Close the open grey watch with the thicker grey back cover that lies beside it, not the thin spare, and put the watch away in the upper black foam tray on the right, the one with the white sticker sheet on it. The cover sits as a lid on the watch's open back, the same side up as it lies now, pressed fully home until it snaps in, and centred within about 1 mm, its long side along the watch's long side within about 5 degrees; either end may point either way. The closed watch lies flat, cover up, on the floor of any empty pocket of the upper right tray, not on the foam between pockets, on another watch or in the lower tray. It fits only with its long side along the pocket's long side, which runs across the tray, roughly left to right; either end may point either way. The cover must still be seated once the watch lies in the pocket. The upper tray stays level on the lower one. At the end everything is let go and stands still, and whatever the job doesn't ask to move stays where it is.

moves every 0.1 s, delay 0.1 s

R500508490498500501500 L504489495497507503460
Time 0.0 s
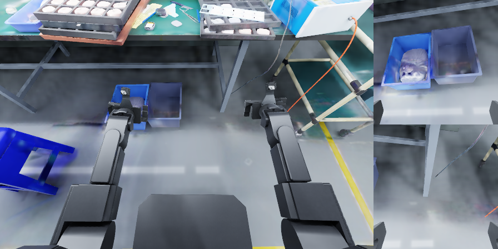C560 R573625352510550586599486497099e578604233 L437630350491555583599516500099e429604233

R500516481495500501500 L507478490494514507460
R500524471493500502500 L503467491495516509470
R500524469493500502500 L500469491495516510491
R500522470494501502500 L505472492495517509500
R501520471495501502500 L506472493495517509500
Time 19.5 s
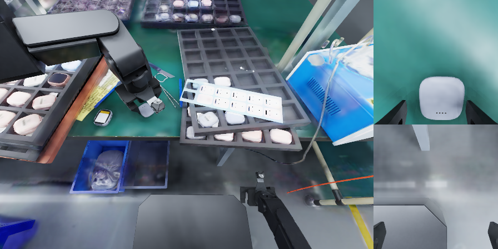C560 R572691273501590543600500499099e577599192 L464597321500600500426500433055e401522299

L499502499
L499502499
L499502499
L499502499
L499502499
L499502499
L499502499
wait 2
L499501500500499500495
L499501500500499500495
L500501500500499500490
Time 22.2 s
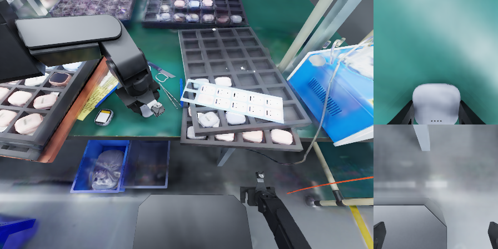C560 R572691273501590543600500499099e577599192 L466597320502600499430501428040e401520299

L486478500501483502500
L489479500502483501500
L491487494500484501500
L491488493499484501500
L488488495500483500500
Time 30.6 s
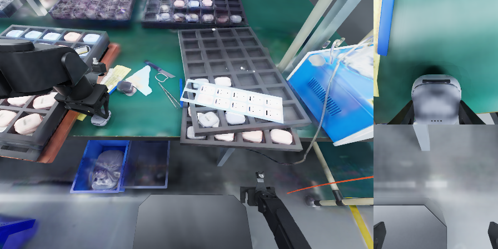C560 R572691273501590543600500499099e577599192 L434589312499600497598501482040e378511275

L503488506503500499500
L503489505503501499500
L503489505503501499500
L502489505
L501490506
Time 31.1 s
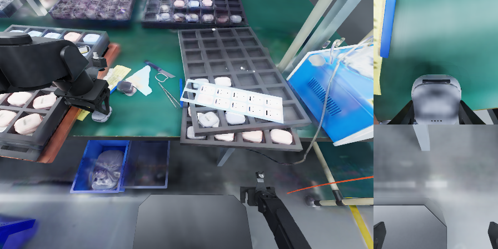C560 R572691273501590543600500499099e577599192 L435588313499600498598501482040e378509275

L501493504
L500497501
hold
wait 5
L509494506500508500500
L519488512500516500500
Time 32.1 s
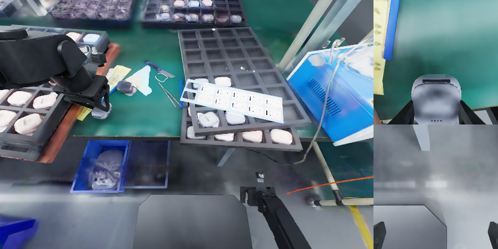C560 R572691273501590543600500499099e577599192 L436585313500600498597499477040e380508277

L525484521501516501500
L527486522501513501500
L526486523501512501500
L526490523501512501500
L529493527501512501500
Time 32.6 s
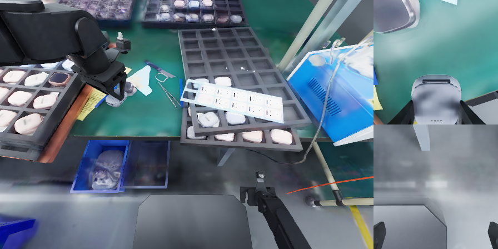C560 R572691273501590543600500499099e577599192 L450578321500600499588499452040e388504286

L530496526501512501500e531487527
L530498527502511500500e532486526
L527499525501511502500
L527504524500511502500
L528504524500511502500
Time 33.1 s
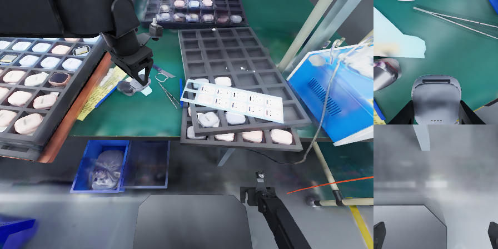C560 R572691273501590543600500499099e577599192 L466576332501600500574499432040e402499297

L528504525500511501500
L529505525500511501500e536495520
L528505525500511501500e538494519
L528504524500511502500
L527501527501510502500
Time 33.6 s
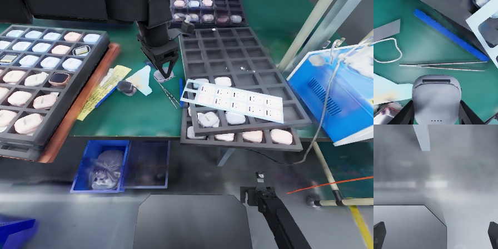C560 R572691273501590543600500499099e577599192 L482576341501600499555498417040e418498306

L528502527501510501500
L529504527501510501500
L528505525501510501500e541501512
L518506518500505501500e530498507
L512509514500504502500
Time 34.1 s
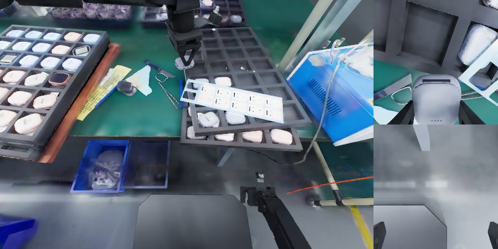C560 R572691273501590543600500499099e577599192 L497576351501600500537499407040e434498311

L511508515500505501500
L512509516500505501500
L514509512500505501500
L510512508500503501500e522505504
L506513507500502501500e518504503
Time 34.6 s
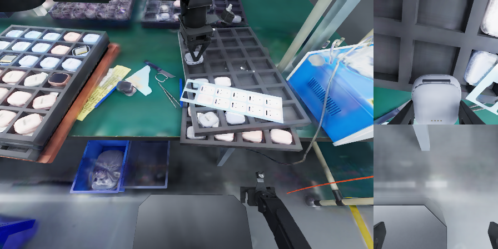C560 R572691273501590543600500499099e577599192 L503575357502600501528500404040e444498313

L503510505499502503500
L503507505
L502509503500504501500
L500513501499509501500
L498516501499511501500
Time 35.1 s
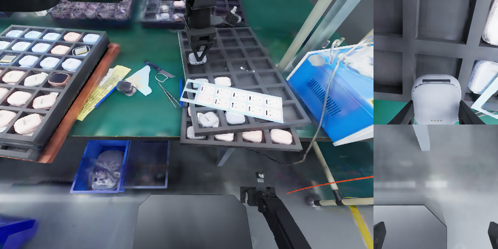C560 R572691273501590543600500499099e577599192 L505576358501600501518501402040e448498313

L499516500499507501500
L498514499
L498511499
L499510499
L499510499
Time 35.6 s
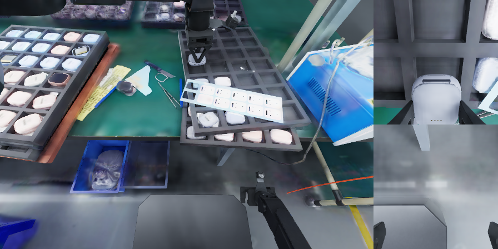C560 R572691273501590543600500499099e577599192 L504578358501600501512501401040e449500314

L499510499
L499509498
L499505499
hold
hold
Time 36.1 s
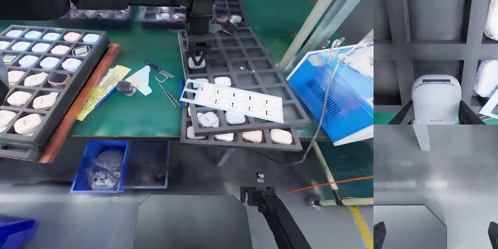C560 R572691273501590543600500499099e577599192 L504580358500600500512500401040e450501314

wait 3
L502503500
L504505500500501500500
L504506500
L502503500
hold
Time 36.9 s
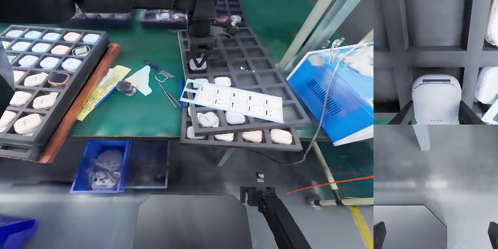C560 R572691273501590543600500499099e577599192 L506582358500600500511500401040e451502314

hold
hold
L499504500
L499507501
L499508500
L499508499
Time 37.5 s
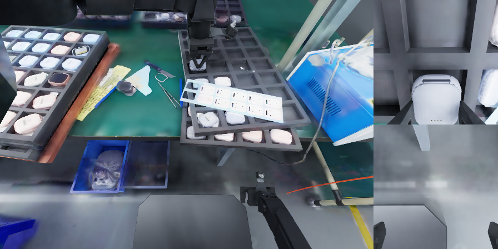C560 R572691273501590543600500499099e577599192 L505584358500600500511500401040e452503314

L501507499
L501507499
L501507499
L501507499e498509501
L501504500e497507501
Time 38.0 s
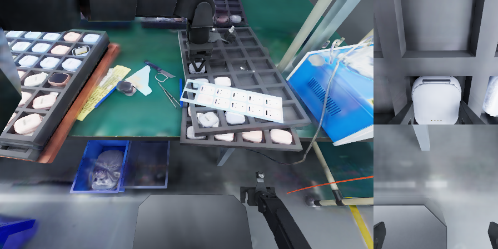C560 R572691273501590543600500499099e577599192 L504588359498600501511501401040e452505315

L503502498
hold
hold
hold
hold
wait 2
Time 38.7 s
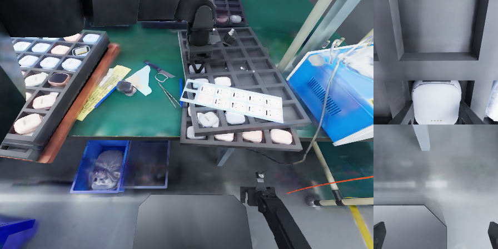C560 R572691273501590543600500499099e577599192 L505588358499600500511500401040e452507315

hold
hold
L501499499500499500514
L501500499500499500506
hold
hold
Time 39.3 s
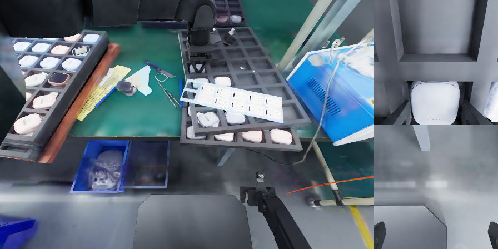C560 R572691273501590543600500499099e577599192 L505588358499600500512500401047e451507315

hold
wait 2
L499489500
L499478500
L500455501
L501436503
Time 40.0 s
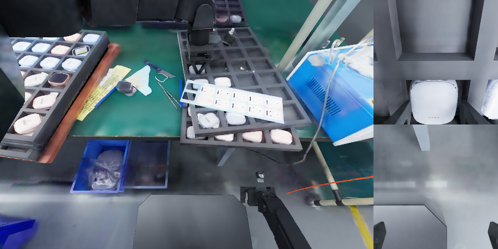C560 R572691273501590543600500499099e577599192 L505585356499600496512496401046e451505314

L501448508504501499500
L499476507503500499500
L498496502
L497501501
L497501501
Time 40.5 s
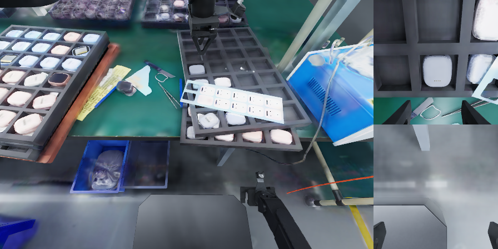C560 R572691273501590543600500499099e577599192 L506570358501600500511500401046e449497313

L497501501
L497501501
L497500501
L498500501
hold
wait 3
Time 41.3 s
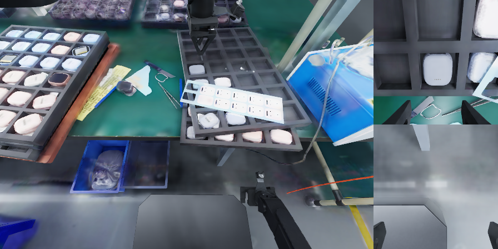C560 R572691273501590543600500499099e577599192 L506570358500600500512500401046e449497313

hold
hold
hold
hold
hold
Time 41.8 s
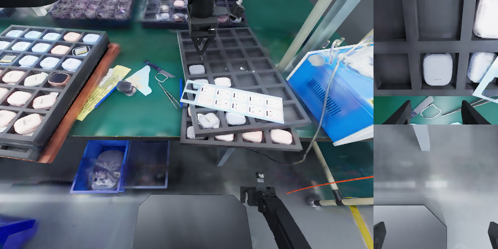C560 R572691273501590543600500499099e577599192 L506570358500600500512500401046e449497313

hold
hold
hold
hold
hold
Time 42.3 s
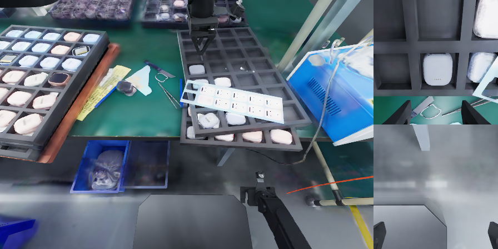C560 R572691273501590543600500499099e577599192 L506570358500600500512500401046e449497313

done
